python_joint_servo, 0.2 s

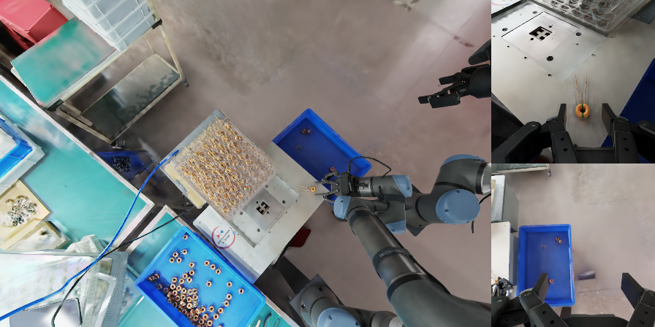R joints -71 -55 -112 -77 81 15, 376 -348 438, 45 -1 -89, 1 -100 2, 88. L joints -139 -111 -125 -39 135 -98, 337 -20 71, 50 51 -70, 71 -70 0, 46. Camera 449 301 1020, 17 -16 -97, -64 -77 1
right.servo_j([-1.246, -0.957, -1.960, -1.351, 1.414, 0.259])
right.gripper.move(0.088)
left.servo_j([-2.431, -1.940, -2.181, -0.686, 2.356, -1.714])
left.gripper.move(0.046)

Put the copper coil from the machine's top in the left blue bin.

left.servo_j([-2.413, -1.968, -2.195, -0.629, 2.358, -1.688])
